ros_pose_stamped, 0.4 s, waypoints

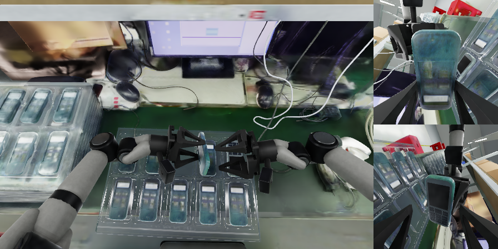R 387 -7 166, -8 98 -20, 41 22 88, 71. L 417 51 150, -1 -97 -22, -42 21 -89, 53. Camera 194 78 700, 48 1 -88, 1 -100 -1
right_pose: {position: {x: 0.3872, y: -0.0067, z: 0.1658}, orientation: {x: -0.139, y: -0.762, z: -0.610, w: 0.165}}
right_gripper: {position: 0.0712}
left_pose: {position: {x: 0.4173, y: 0.0510, z: 0.1500}, orientation: {x: 0.164, y: -0.764, z: 0.609, w: 0.136}}
left_gripper: {position: 0.0525}

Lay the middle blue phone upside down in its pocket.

right_pose: {position: {x: 0.3845, y: 0.0015, z: 0.1672}, orientation: {x: -0.151, y: -0.702, z: -0.673, w: 0.181}}
right_gripper: {position: 0.0720}
left_pose: {position: {x: 0.4165, y: 0.0440, z: 0.1539}, orientation: {x: 0.186, y: -0.697, z: 0.676, w: 0.150}}
left_gripper: {position: 0.0421}
